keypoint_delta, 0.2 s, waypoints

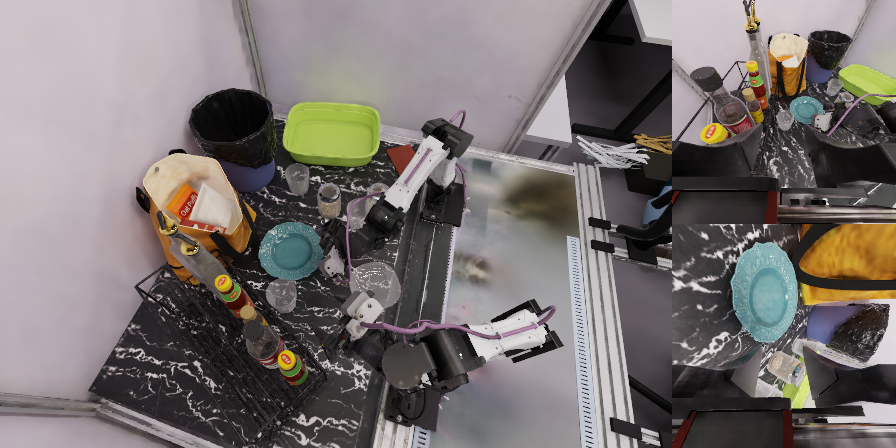R -38 859 463, -82 56 14, -48 -80 37, 65. L -20 628 183, -75 9 65, 65 -1 76, 69. Camera 972, 0 86 52, 100 0 0

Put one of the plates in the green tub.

R519537483508502532504506506 L500500500503500503497500496
